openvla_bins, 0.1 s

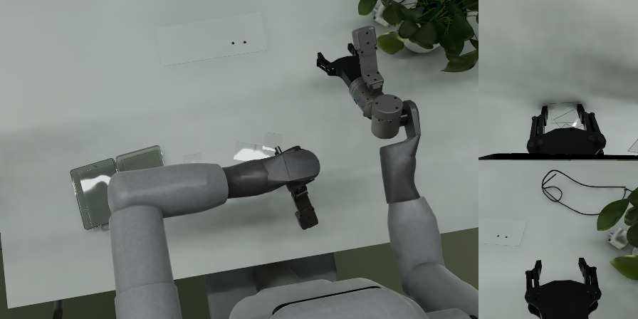R 237 -263 1060, -25 -69 67, 95 -29 6, 72. L 110 49 1120, 0 13 99, -90 43 -6, 57. Camera 1131, 0 -13 -99

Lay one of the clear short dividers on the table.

128 128 128 128 128 128 255 129 129 128 127 128 128 131
